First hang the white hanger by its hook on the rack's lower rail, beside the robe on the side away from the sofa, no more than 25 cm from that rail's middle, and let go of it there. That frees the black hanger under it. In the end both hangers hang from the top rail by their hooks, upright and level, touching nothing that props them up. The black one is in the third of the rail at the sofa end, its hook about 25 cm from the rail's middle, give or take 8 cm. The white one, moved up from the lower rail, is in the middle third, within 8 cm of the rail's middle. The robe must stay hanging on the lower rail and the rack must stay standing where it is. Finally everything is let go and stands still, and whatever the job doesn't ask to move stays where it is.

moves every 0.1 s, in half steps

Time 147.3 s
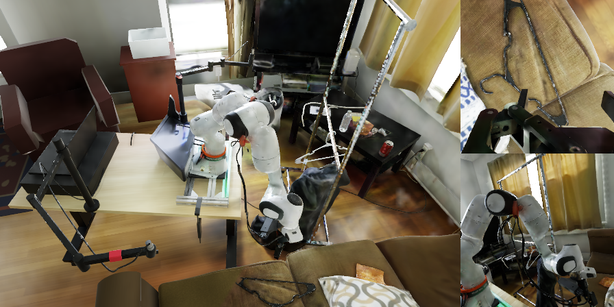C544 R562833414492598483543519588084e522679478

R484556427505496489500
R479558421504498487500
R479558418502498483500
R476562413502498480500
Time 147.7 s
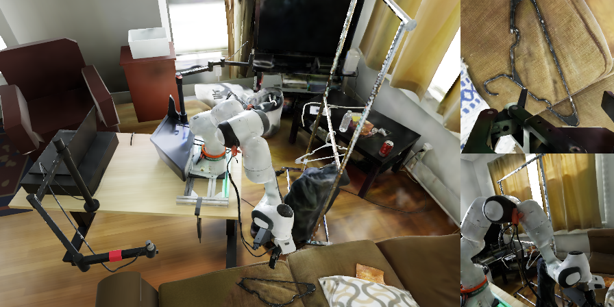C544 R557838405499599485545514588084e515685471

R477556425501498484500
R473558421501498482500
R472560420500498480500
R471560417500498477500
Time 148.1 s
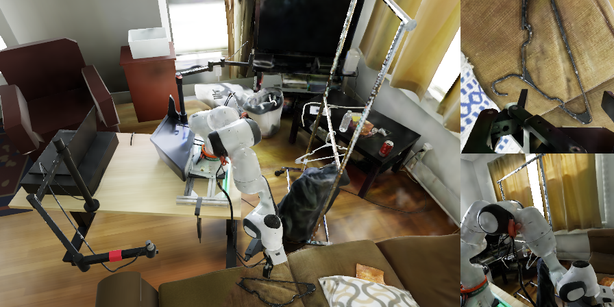C544 R552843396509598485547509588084e506692464

R474556426500498480500
R476554433498500482500
R480550440500500483500
R488548446500498486500
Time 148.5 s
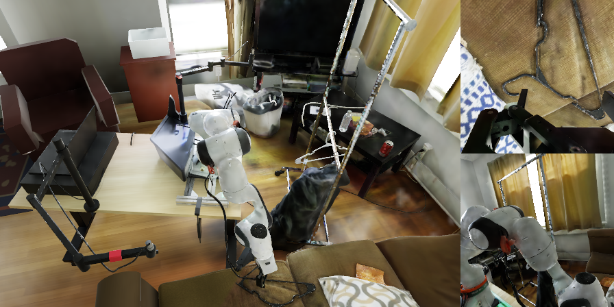C544 R547847388518597484549506587084e496698458

R489544451498498487500
R491542458498498490500
R491540463500498492500
R492540468500498492500
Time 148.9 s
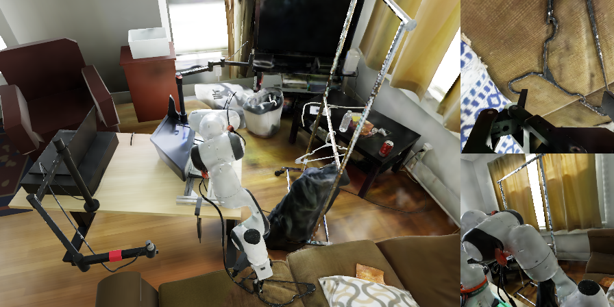C544 R546849384523596483549504587084e490703456

R492538470500498494500
R491538472500498494500
R490538473500498494500
R493534479
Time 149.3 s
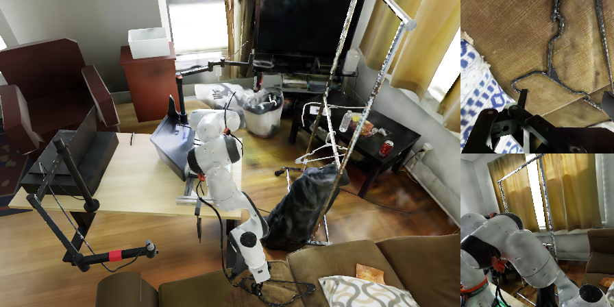C544 R545850381526595483550502587084e487706455

R494532483
R496532487
R497530489
R498528490
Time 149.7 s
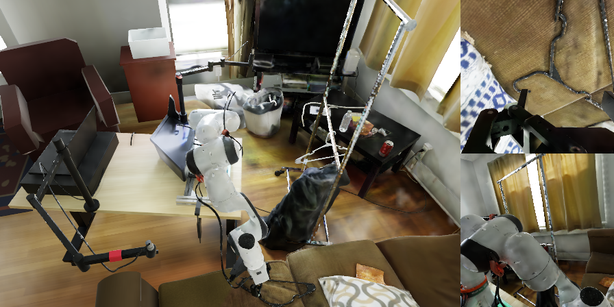C544 R544851380527595483549502587084e486708455

R498526490
R498520493
R500512497
hold
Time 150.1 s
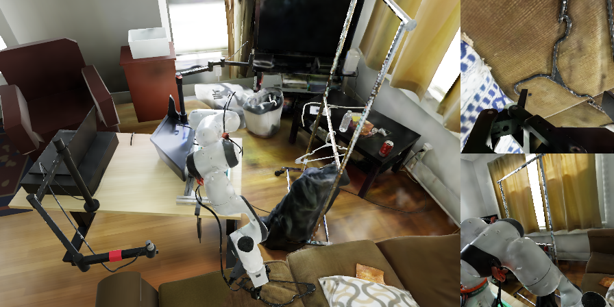C544 R544854379528595483549502587084e486711454

hold
R500494503
R499496504
R499496504
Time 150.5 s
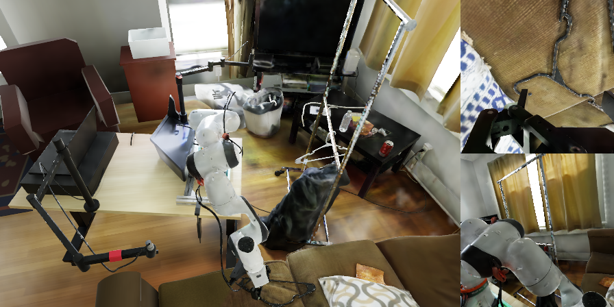C544 R544854379528595483549502587084e486711454

R496496504
R494496503
R494494503
R496494501
R496494501
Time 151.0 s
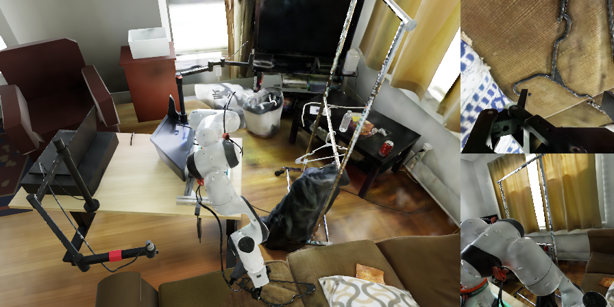C544 R544854379527595483549502587084e486711454

R496496501
R496498504
R497500506
R497500506
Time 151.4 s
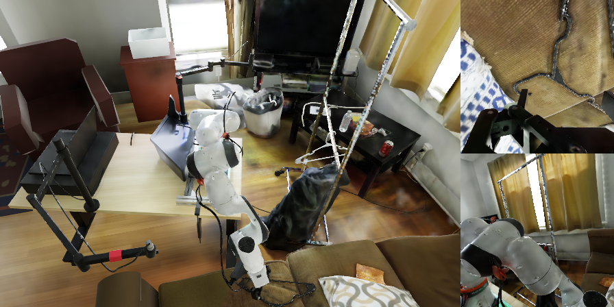C544 R544854379527595483549502587084e486711454

R497500506
R497500503
hold
hold
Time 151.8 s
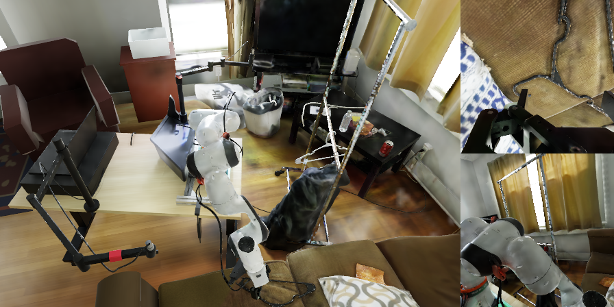C544 R544854379527595484549502587084e486711454

hold
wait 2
R506530497499500499467
R510560493499502499467
R514584491499502499469
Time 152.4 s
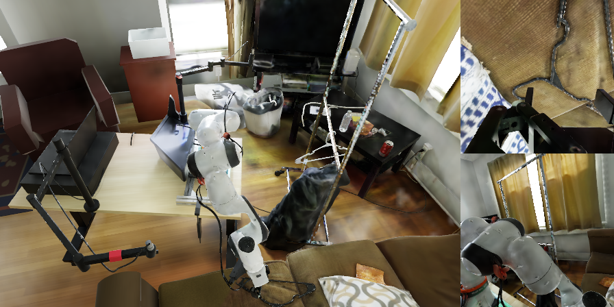C544 R543856380526595484549501587067e487712454

R521604484497500497460
R524610475496500496464
R523606470493500496473
R519590469493500496483
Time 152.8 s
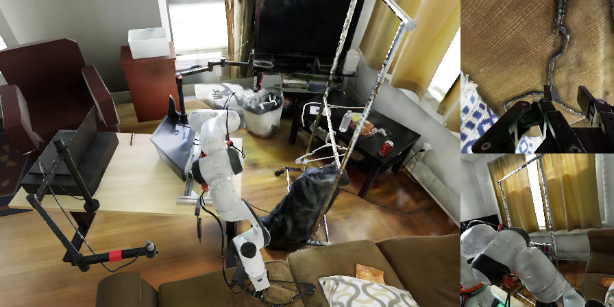C544 R545868381525596486549500587030e491721454

R515578467493500496491
R514566469493500496500
R511558471493502496500
R509552476494502497500
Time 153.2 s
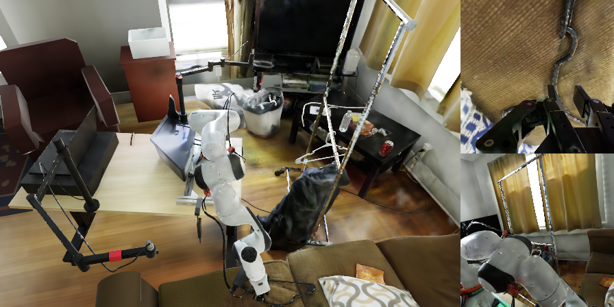C544 R547875379526595484549501587025e492729454

R509546479496500496500
R508544480
R507542481
R505540486
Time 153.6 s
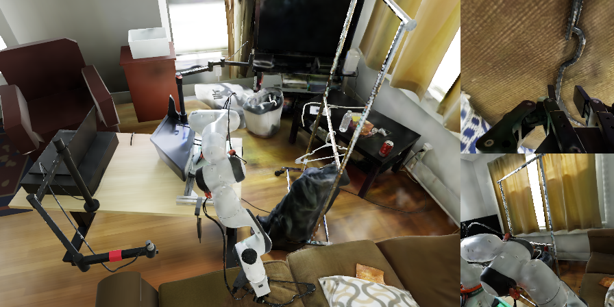C544 R547878378526595484549502587025e493733454

R507540487
R507534490
R507528490
R505524491
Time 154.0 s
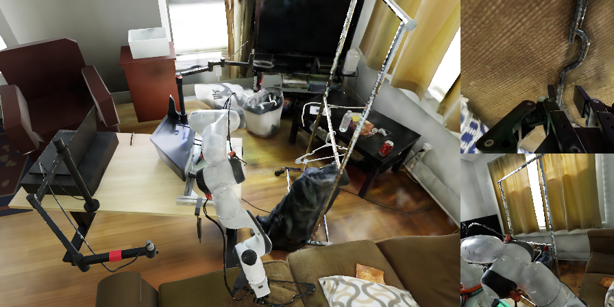C544 R547880378526595483549502587025e493736455

R505522491
R505522491
R504520493
R504514493
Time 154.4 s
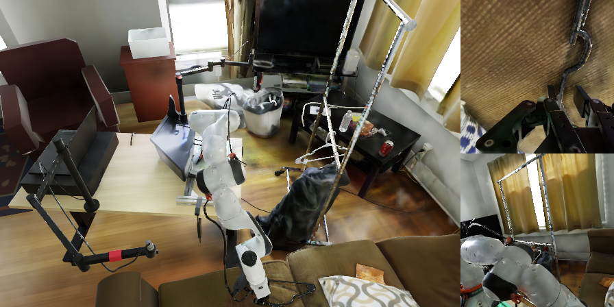C544 R548882378526595483548502587025e494738455

R501506493
R498498493
R497498497
R496498501
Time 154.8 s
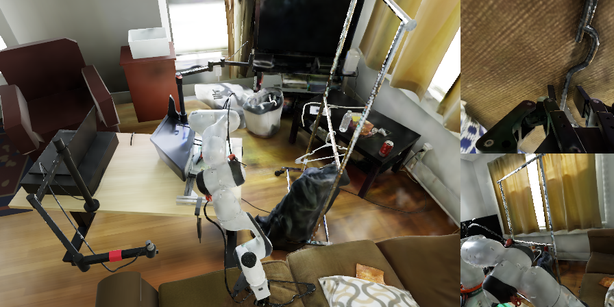C544 R548883376527595482549502587025e493740455

R497498503
R499498504
R499498504
R499498504
R499498504
R499498504
R499498504
R499498504500500500475
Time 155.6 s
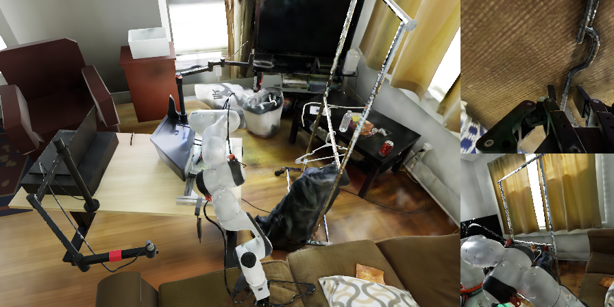C544 R548883376527595483549502587024e493740455

R499498504500500500475
R499500504500500500477
R497500503499500501487
R496500501499500501494
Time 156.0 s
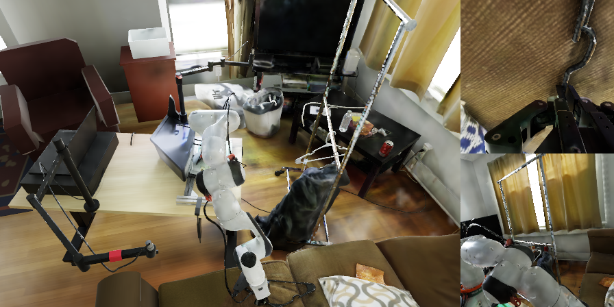C544 R548882376528594483549502587006e493740455

R496500501499500501494
R496500501499500501494
R496500501
R496500501
R496500501
hold
R499470501
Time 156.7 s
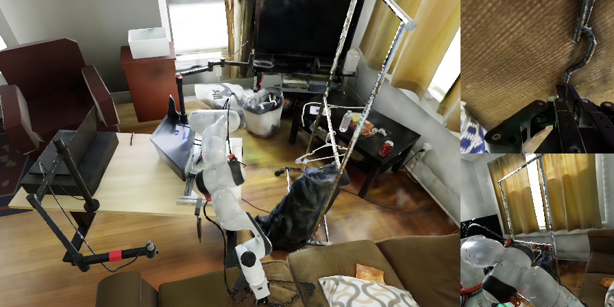C544 R548882377528595482549502587006e493739455

R499442504
R500396517
R503358528
R515336551502498510495
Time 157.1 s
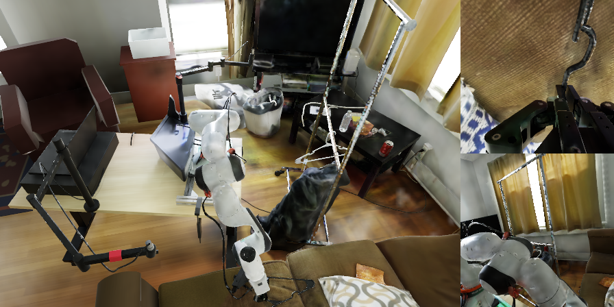C544 R547873378527594481548504588006e493729454

R514368549504498510495
R521368565503496517495
R538372578502492527494
R553370592499488535495
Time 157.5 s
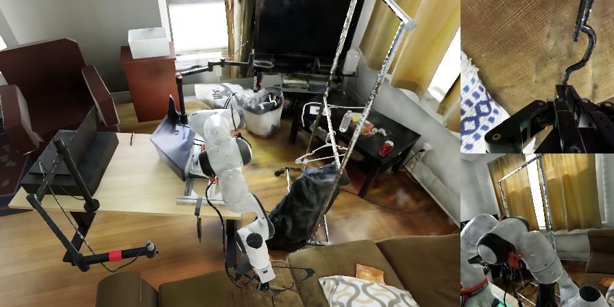C544 R548856386519597482543508590006e501707457

R571362602498488542495
R562390579498494531495
R565390582498496531495
R561394584495502531495
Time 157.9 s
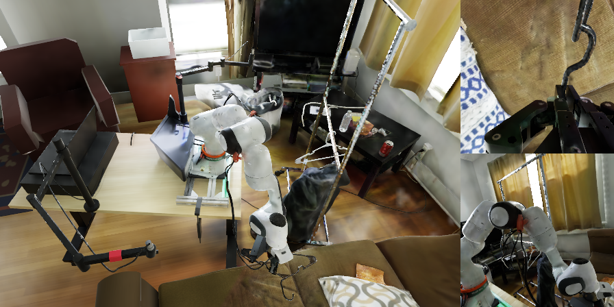C544 R556841397502598480536518592006e521690471

R565392591492506537495
R584386600487512534495
R575414581489510523495
R577416585486512520495
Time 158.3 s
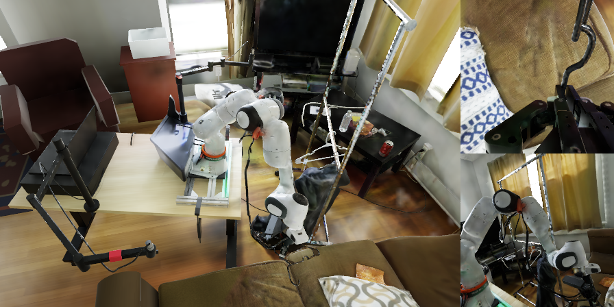C544 R565826409486596475536529589006e535679491

R570418586483514520495
R571408593478514523495
R581400609472508523495
R586394619471504522494
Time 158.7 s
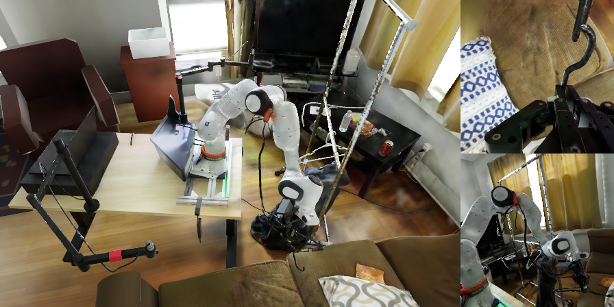C544 R573815421474590466539542582006e542673509

R576392623469496520495
R565390623471492519494
R553386621469484518494
R548382621471478516494
